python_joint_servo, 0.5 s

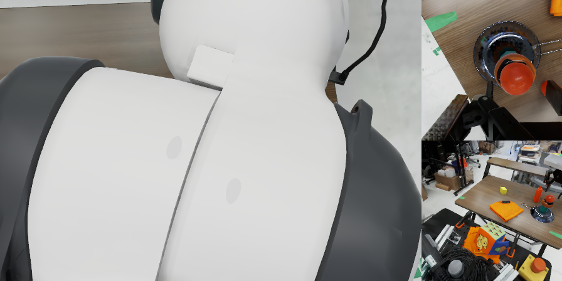R joints -21 29 5 -107 -4 137 6, 612 -179 141, 0 0 -100, 34 94 0, 63. Camera 88 -87 930, 47 0 -88, 1 -100 0
arm.servo_j([-0.366, 0.508, 0.086, -1.874, -0.074, 2.387, 0.109])
arm.gripper.move(0.063)

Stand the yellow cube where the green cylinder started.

arm.servo_j([-0.331, 0.458, 0.157, -1.887, -0.102, 2.338, -0.054])
arm.gripper.move(0.062)
